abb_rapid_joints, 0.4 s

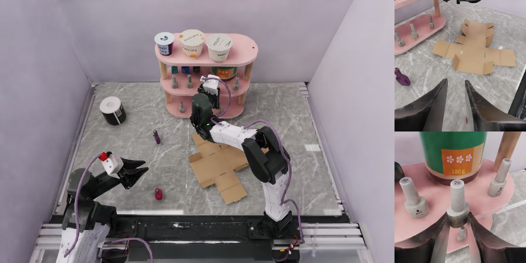R joints 39 115 78 39 62 -5, 492 -88 229, 93 -37 1, -37 -93 5, 25. L joints -8 7 20 -14 46 0, 156 165 226, 59 -81 -1, -81 -59 1, 25. Camera -187 -25 966, 54 1 -84, 1 -100 0
T_ROB_R: MoveAbsJ [39.4,115.2,77.9,38.7,62.1,-4.5], vmax, fine, tool0;
T_ROB_R: g_MoveTo 25.2;
T_ROB_L: MoveAbsJ [-8.4,6.9,19.8,-13.7,46.4,0.0], vmax, fine, tool0;
T_ROB_L: g_MoveTo 25.3;

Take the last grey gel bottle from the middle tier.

T_ROB_R: MoveAbsJ [41.5,91.0,49.6,43.4,32.0,-2.0], vmax, fine, tool0;
T_ROB_R: g_MoveTo 0.0;
T_ROB_L: g_MoveTo 25.8;
